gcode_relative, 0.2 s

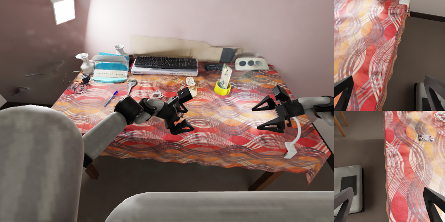R 476 -287 200, 13 81 -57, 99 -15 0, 89. L 471 -23 198, 13 -80 -58, -99 -16 0, 89. Base. Camera 66 58 667, 69 0 -72, 0 -100 0

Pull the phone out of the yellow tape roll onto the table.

T1 G91 G1 X0.0 Y0.0 Z0.0 A0.0 B0.0 C0.0 S89.1
M100 (base) 9.4 -3.7 0.1
